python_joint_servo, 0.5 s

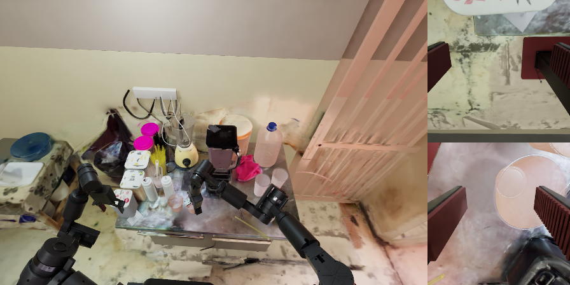R joints -22 92 57 -66 39 101 -55, 442 57 134, 15 10 -98, 86 49 18, 64. L joints 50 72 -95 -113 -48 143 -49, 368 464 181, -2 1 -100, -3 -100 -1, 86. Camera -73 -65 1228, 68 3 -74, 6 -100 2
right.servo_j([-0.378, 1.613, 0.996, -1.143, 0.684, 1.758, -0.966])
right.gripper.move(0.064)
left.servo_j([0.875, 1.256, -1.656, -1.969, -0.844, 2.499, -0.855])
left.gripper.move(0.086)

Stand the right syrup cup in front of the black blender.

right.servo_j([-0.415, 1.609, 0.978, -1.145, 0.669, 1.728, -0.961])
right.gripper.move(0.050)
